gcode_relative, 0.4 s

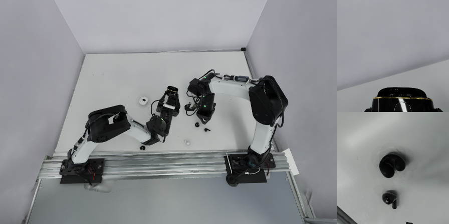R 203 -197 68, -25 -5 -97, 85 -49 -19, 25. L 284 -29 183, 95 -25 17, -21 -95 -23, 54. Camera -197 -12 876, 49 0 -87, -3 -100 -2

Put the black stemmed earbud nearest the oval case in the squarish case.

T1 G91 G1 X-6.2 Y-2.3 Z-3.9 A-0.4 B0.5 C2.4 S30.6
T2 G91 G1 X0.0 Y0.0 Z0.0 A0.0 B0.0 C0.0 S42.8
